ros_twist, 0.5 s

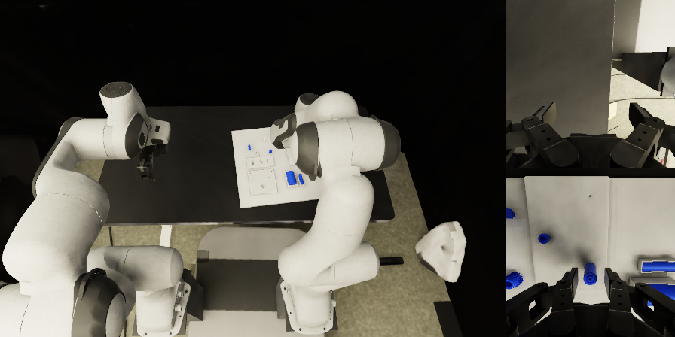R 513 -260 61, -1 0 -100, -100 -10 1, 32. L 324 250 297, -4 1 -100, -100 0 4, 85. Camera -182 -46 1140, 50 -2 -86, -3 -100 1

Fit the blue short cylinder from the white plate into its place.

right_twist: {linear: {x: 0.000, y: 0.001, z: -0.011}, angular: {x: 0.00, y: 0.00, z: 0.00}}
right_gripper: {position: 0.029}
left_twist: {linear: {x: 0.000, y: 0.000, z: 0.000}, angular: {x: 0.00, y: 0.00, z: 0.00}}
left_gripper: {position: 0.085}
